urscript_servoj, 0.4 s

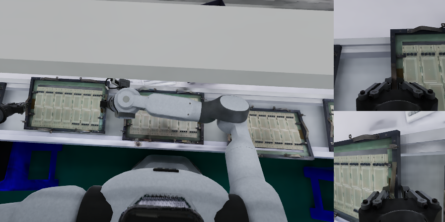R joints -3 90 -56 87 139 -4 56, 370 297 73, 15 52 -84, 5 -86 -52, 25. L joints 10 12 58 -87 -84 23 15, 364 647 81, 48 0 -88, 0 -100 0, 11. Camera 123 -2 1022, 25 1 -97, 5 -100 0
servoj([-0.0568, 1.5651, -0.9770, 1.5203, 2.4345, -0.0645, 0.9736]) # right
rq_move(183) # right
servoj([0.1826, 0.2168, 1.0075, -1.5135, -1.4575, 0.4051, 0.2658]) # left
rq_move(224) # left

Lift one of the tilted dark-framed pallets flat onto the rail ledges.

servoj([-0.0603, 1.5666, -0.9741, 1.5261, 2.4507, -0.0599, 0.9819]) # right
rq_move(255) # right
servoj([0.1852, 0.2211, 1.0065, -1.5104, -1.4542, 0.4205, 0.2820]) # left
rq_move(255) # left
